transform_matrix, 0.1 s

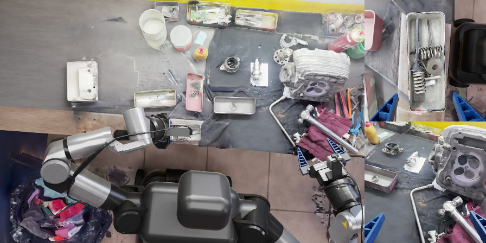R 248 -415 223, 77 30 -57, 39 -92 4, 101. L 262 95 115, 3 -34 -94, -100 -9 0, 62. Camera 246 44 1403, 4 0 -100, 8 -100 0
right matrix: 0.511 0.387 0.768 0.248 0.250 -0.921 0.298 -0.415 0.823 0.039 -0.567 0.223; gripper: 0.101
left matrix: 0.079 -0.996 0.033 0.262 -0.938 -0.086 -0.336 0.095 0.338 -0.004 -0.941 0.115; gripper: 0.062

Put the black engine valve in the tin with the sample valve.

left matrix: 0.080 -0.996 0.032 0.262 -0.938 -0.086 -0.336 0.095 0.338 -0.003 -0.941 0.115; gripper: 0.058
